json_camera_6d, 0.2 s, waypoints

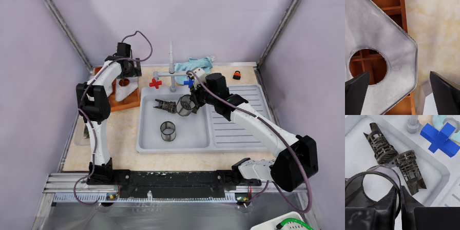R 91 -83 784, -53 -30 79, 77 -57 30, 7. L -245 -232 995, -5 -14 99, 99 -12 4, 87. Camera 855, -3 -49 -87
{"right": {"position": [0.091, -0.083, 0.784], "rotation": [-0.362, -0.768, -0.529, 0.768, -0.567, 0.299], "gripper": 0.007}, "left": {"position": [-0.245, -0.232, 0.995], "rotation": [-0.117, -0.982, -0.146, 0.992, -0.123, 0.036], "gripper": 0.087}}

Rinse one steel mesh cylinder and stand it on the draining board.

{"right": {"position": [0.039, -0.159, 0.747], "rotation": [-0.190, -0.611, -0.769, 0.718, -0.621, 0.316], "gripper": 0.000}, "left": {"position": [-0.245, -0.232, 0.995], "rotation": [-0.117, -0.982, -0.145, 0.992, -0.123, 0.036], "gripper": 0.087}}
